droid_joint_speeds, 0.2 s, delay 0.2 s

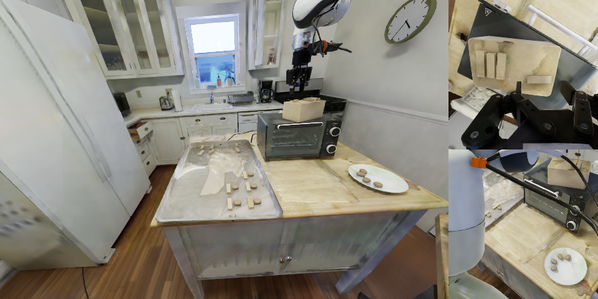R joints -23 25 4 -75 -5 100 -7, 644 -241 341, 0 -4 -100, 17 98 -4, 66. Camera 298 483 428, 71 -53 -47, -63 -78 -7

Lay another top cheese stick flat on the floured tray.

[0.01, 0.00, -0.01, 0.00, 0.00, 0.00, 0.01, 0.25]
